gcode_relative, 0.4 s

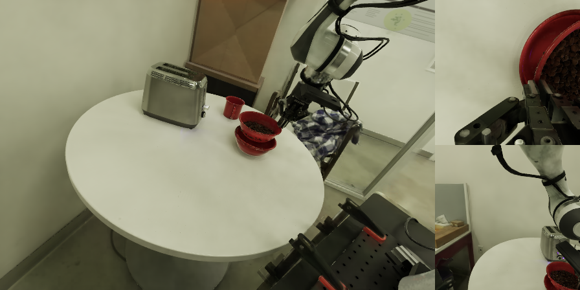R 535 -264 126, 12 15 -98, 56 81 19, 7. Camera 174 413 455, 57 -60 -56, -59 -78 23

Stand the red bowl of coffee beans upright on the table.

G91 G1 X3.9 Y54.9 Z2.8 A0.0 B0.0 C0.1 S0.0
